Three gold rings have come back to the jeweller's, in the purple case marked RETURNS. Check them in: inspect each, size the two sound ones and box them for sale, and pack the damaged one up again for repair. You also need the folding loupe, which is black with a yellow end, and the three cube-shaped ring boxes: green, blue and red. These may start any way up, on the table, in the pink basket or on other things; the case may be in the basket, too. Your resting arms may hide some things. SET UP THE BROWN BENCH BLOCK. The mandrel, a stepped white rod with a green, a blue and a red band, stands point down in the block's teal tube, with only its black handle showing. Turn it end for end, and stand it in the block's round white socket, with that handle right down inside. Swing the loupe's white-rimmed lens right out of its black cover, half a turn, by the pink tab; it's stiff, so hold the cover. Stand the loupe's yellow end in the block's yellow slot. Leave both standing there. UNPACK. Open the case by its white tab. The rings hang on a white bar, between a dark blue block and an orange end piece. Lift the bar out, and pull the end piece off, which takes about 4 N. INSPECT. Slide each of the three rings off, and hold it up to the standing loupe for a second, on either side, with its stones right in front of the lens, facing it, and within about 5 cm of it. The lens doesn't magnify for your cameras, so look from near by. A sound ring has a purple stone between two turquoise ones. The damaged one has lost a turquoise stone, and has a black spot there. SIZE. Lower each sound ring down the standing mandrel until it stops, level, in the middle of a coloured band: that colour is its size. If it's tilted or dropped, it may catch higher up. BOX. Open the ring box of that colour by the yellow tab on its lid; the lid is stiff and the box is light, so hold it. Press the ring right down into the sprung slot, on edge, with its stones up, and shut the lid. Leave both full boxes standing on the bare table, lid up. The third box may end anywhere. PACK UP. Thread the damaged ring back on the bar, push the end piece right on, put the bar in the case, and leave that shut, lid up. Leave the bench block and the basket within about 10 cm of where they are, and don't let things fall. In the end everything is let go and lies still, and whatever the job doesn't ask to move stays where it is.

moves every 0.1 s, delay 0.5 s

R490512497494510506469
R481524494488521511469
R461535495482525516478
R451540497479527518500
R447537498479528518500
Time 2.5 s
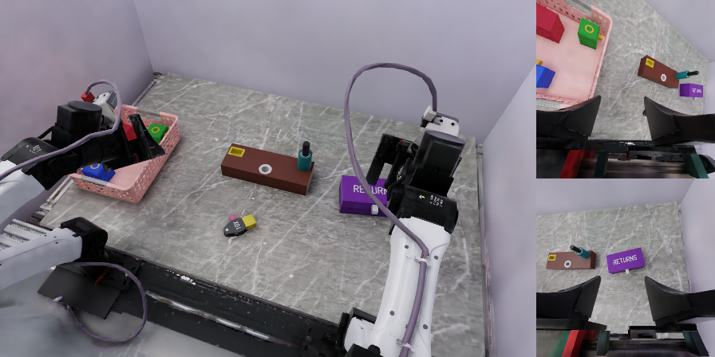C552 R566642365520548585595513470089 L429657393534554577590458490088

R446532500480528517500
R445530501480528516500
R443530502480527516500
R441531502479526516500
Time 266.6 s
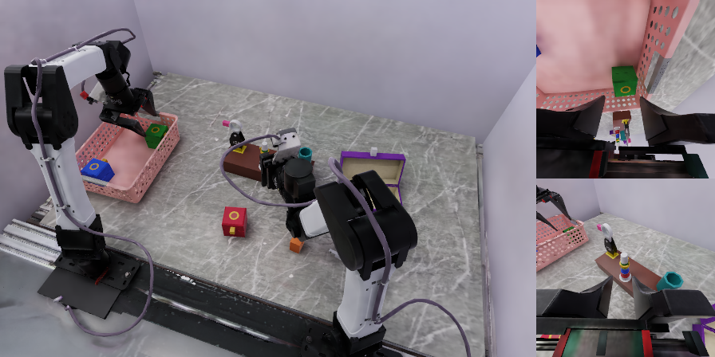C552 R499671401464510593593503536039 L412680442501598520525481595071

R500506500 L507502499
R500506500 L505501499
R500506500 L503501499
R500506500
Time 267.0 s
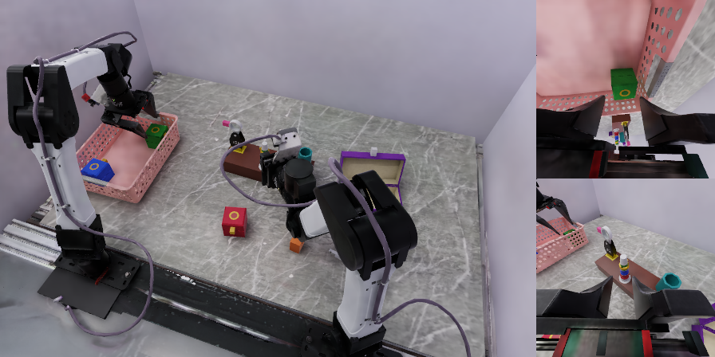C552 R499670402464508593593503536039 L412682443501598520525480595071

R500505500
R500504500
hold
hold
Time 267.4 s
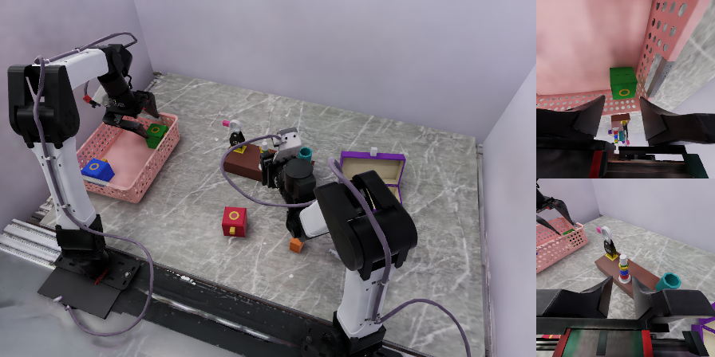C552 R499670402464508593593503536039 L413682443503598519524481595071

hold
hold
hold
hold
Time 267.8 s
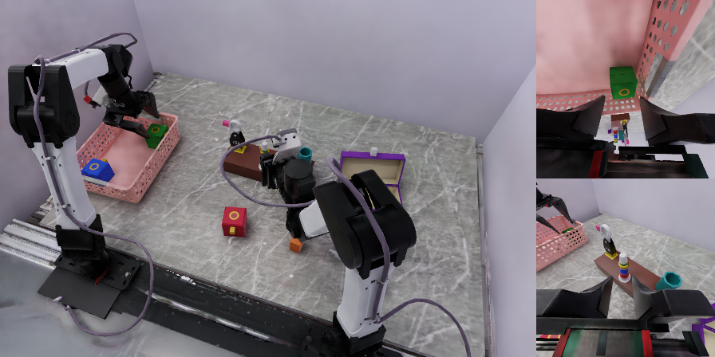C552 R499671402464509593593502536039 L413682443503598519524481595071

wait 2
L501504500
L503508502501500500500
L504512500499500500500
L503516499498500501500
L501512500
L500512501498500501500
L499510501497500501500
L499510502497500501500
L499510502494500502500
L498509501491500503500
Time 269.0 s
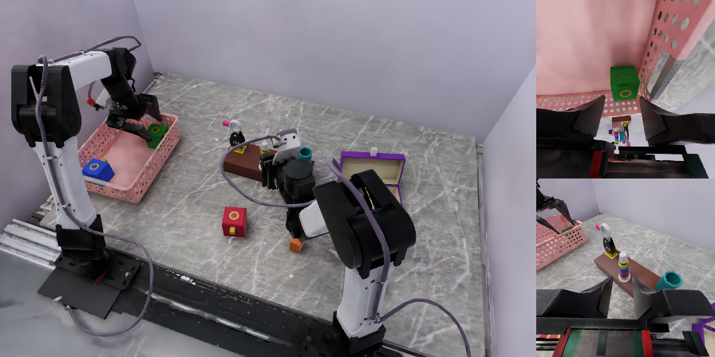C552 R499672402464510593593502536039 L415685442503598518524482595071

L498506501490500504500
L497501500493500503500
L497497497496500503500
L496495497498499503500
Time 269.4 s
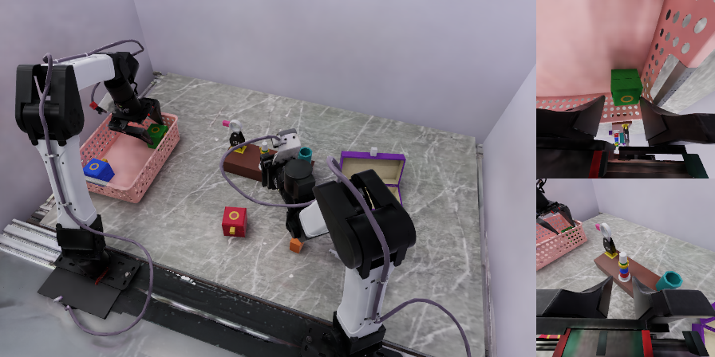C552 R499672402464510593593502536039 L415689441503599514524486596071

L496495499
L496495501
L496494501
L497495502
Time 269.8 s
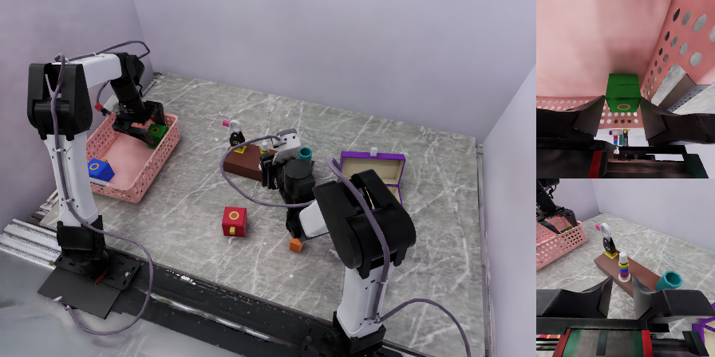C552 R499672402464510593593502536039 L416692442502600506525494597071

L498496501
L499498500
hold
hold
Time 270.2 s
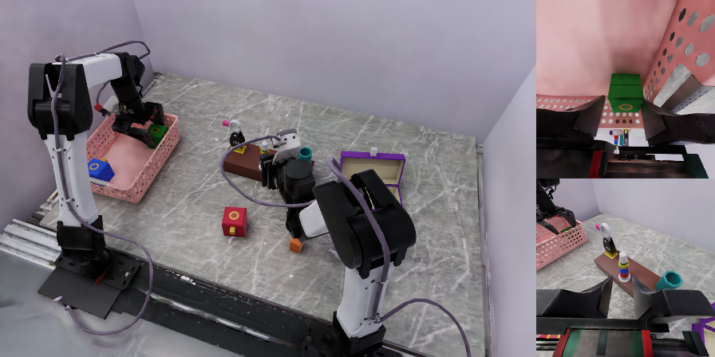C552 R499672402464510593593502536039 L415692441501600505525495597071

hold
hold
L500499501500500499460
L500499501500500499460
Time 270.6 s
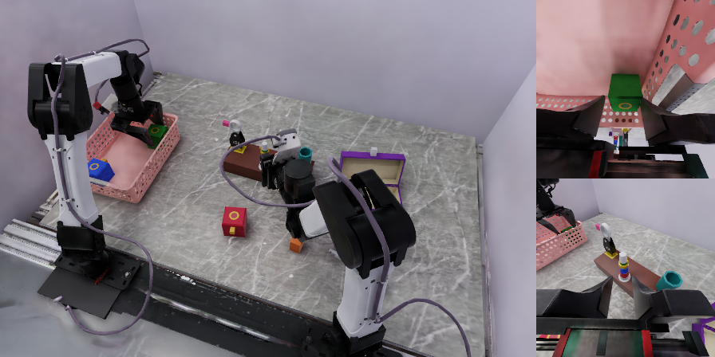C552 R499672402464510593593502536039 L415691442500600505524495597071

L500499501500500499460
L500500500500500499460
L500500500500500499460
L500500500500500499460
hold
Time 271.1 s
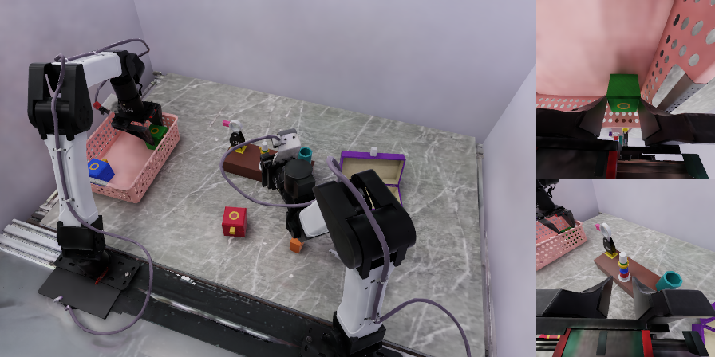C552 R499672402464510593593502536039 L415691442500600505524495597061

hold
hold
hold
R491491486503487494540 L498487494498501500490
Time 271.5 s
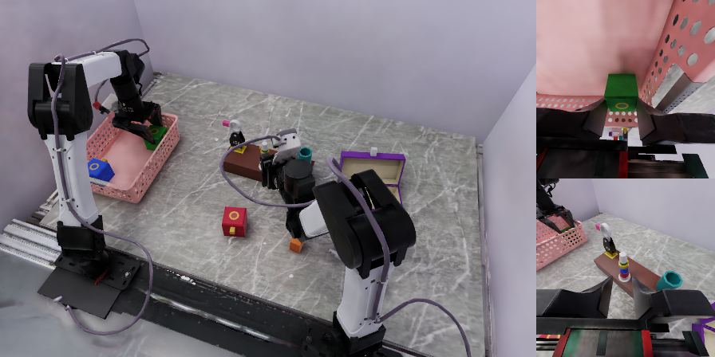C552 R499672402464510593593502536039 L415691442500600505524495597054

R483484473506475489540 L497474489495501501490
R480466459512466486531 L495461488495501501490
R482445453517463486505 L494453488496501500490
R486436457520467489500 L494445486497502499490
R487441461518471490500 L494438485498503499490
R490470471510480492500 L506437486504513494490
R492493482503487494500 L519441485509523490490
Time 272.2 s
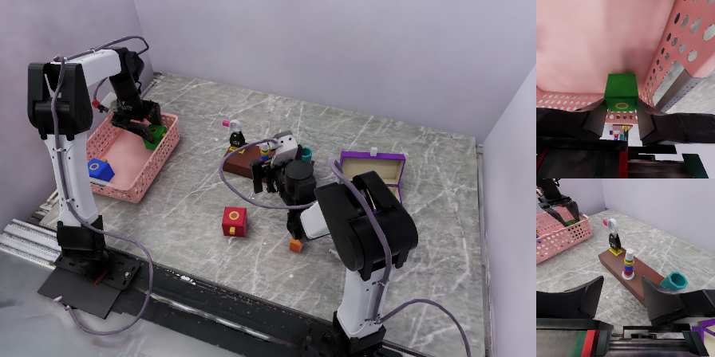C552 R497672398455512588589497546078 L415688441499600503524497597054

R495502491500493496500 L535458476512534486490
R498502495499496498500 L547468473515542483490
R500499497 L556476468516547481490
R500498498 L560481468517549480490
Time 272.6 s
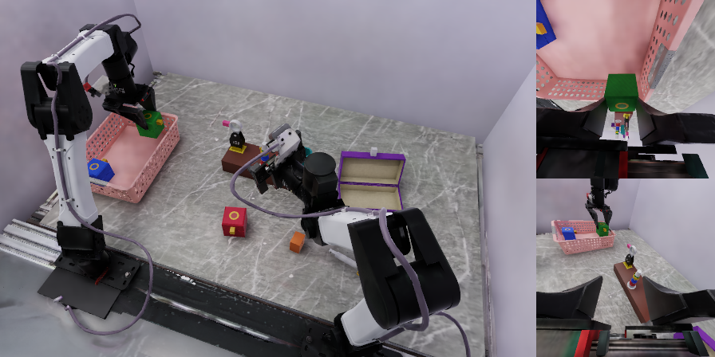C552 R494652387432500574572478566081 L414673441500600503526497597054

R501496499 L558484470517548479490
R500495499 L557486472518547479490
R500494499 L556485472518547478490
R500494500 L557484471518547478490
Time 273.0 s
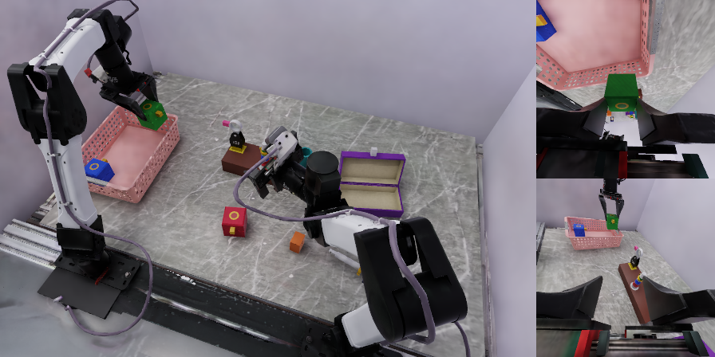C552 R492653384427503568566475571081 L422661435513599509550486586054

R500494500 L557483470518548477490
R500496500 L556483468518548477490
R500497501 L555483467517547476490
R500497501 L554483465517547476490
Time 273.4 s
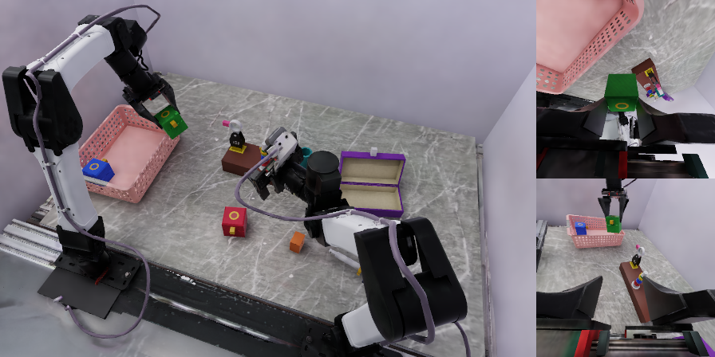C552 R492653384426504567565475572081 L438658423534594507577468555054

R500498501 L554483465516547475490
R500498501 L554483466516547475490
R500498501 L555484470515545475490
R500498501 L556486472513544477490
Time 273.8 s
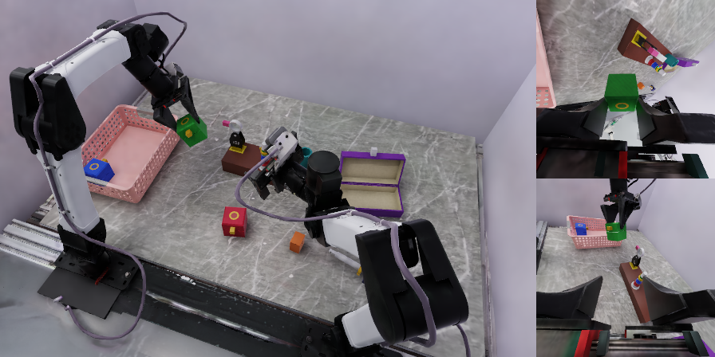C552 R492653383426503567565475572081 L453656414551586498585449514054

R500498501 L551491473509539480490
R500498501 L546492474507535483490
L530494481504524487490
L516494488501515490490
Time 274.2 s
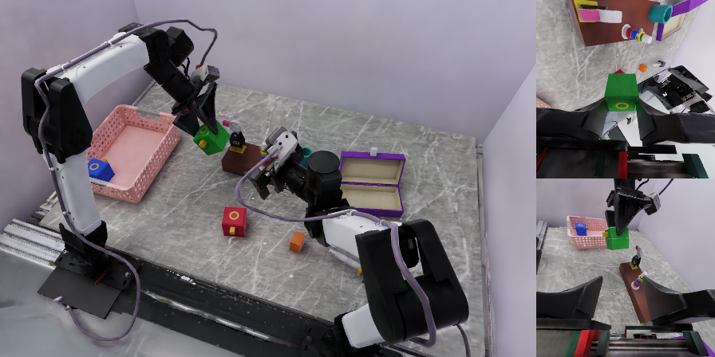C552 R492653383426503567565475572081 L468652403562577483571436471054

L506496493499508493490
L504496497499504494490
L505496498499503494490
L506496499498503494490
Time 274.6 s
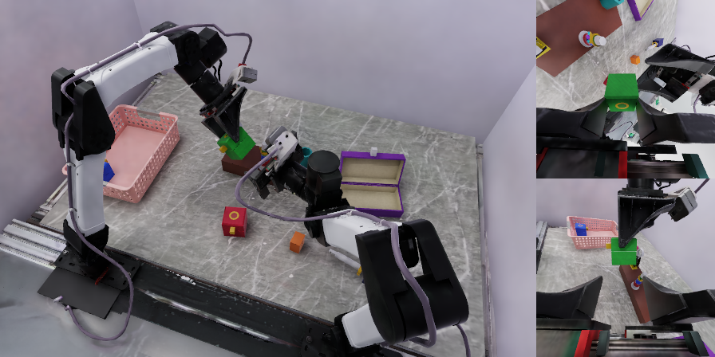C552 R492652383426503567565475572081 L482650395564570467545432442054

L505497499498502495490
L504498500499501496490
L502499501
L501500501
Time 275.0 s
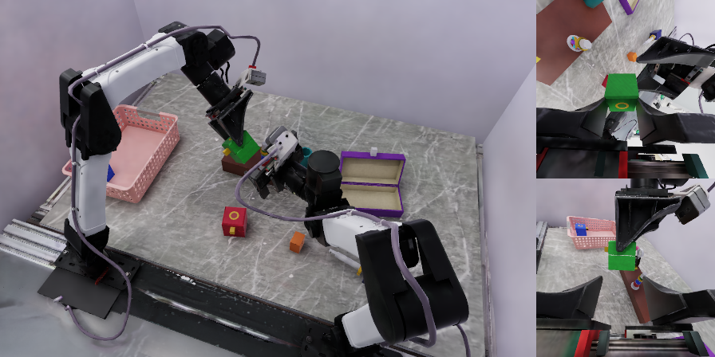C552 R492652384426503567565475572081 L484649393563569463538432438054

L501501502
L500502502
L500502502
L499502501
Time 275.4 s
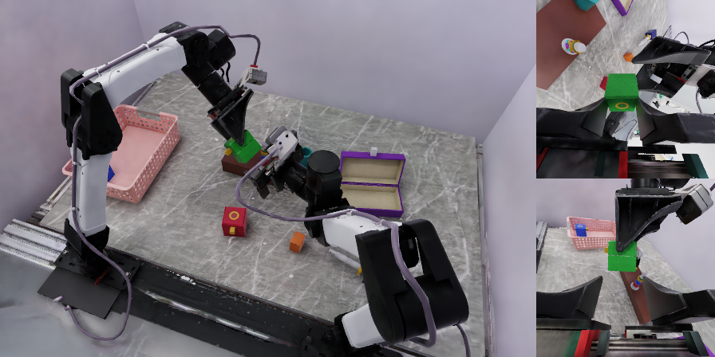C552 R492652384426503567565475572081 L485648392565565461534429438054

L499502500
L499501499
hold
hold
